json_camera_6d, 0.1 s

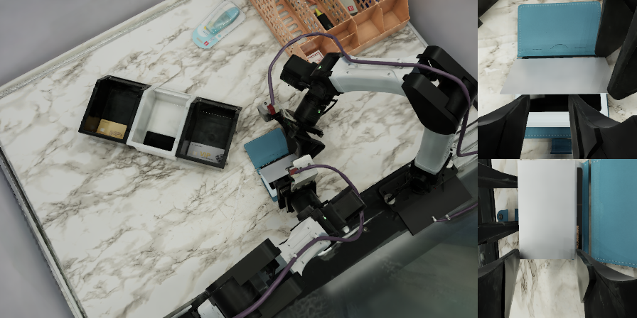R 140 -10 1050, -47 81 34, -35 -53 77, 58. L 109 49 1043, -42 -67 61, 89 -42 16, 39. Camera 1062, 0 -25 -97
{"right": {"position": [0.140, -0.010, 1.050], "rotation": [-0.810, -0.243, -0.534, -0.353, -0.526, 0.774], "gripper": 0.058}, "left": {"position": [0.109, 0.049, 1.043], "rotation": [-0.151, -0.614, -0.775, 0.893, -0.420, 0.159], "gripper": 0.039}}

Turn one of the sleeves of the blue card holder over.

{"right": {"position": [0.137, -0.013, 1.048], "rotation": [-0.801, -0.242, -0.547, -0.358, -0.539, 0.762], "gripper": 0.046}, "left": {"position": [0.104, 0.048, 1.043], "rotation": [-0.173, -0.610, -0.773, 0.891, -0.431, 0.141], "gripper": 0.038}}
